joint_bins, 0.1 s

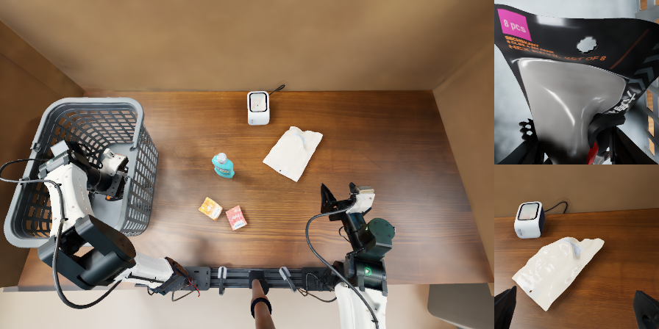R joints -11 23 13 -6 -19 2, 262 -246 189, 95 14 -27, 11 -98 -14, 86. L joints 38 103 83 -67 4 51, 276 457 129, 9 -2 -100, -22 -98 0, 48. Camera 68 27 885, 36 1 -93, 0 -100 0

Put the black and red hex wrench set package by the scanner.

121 150 134 128 112 133 172 128 122 138 118 130 128 64
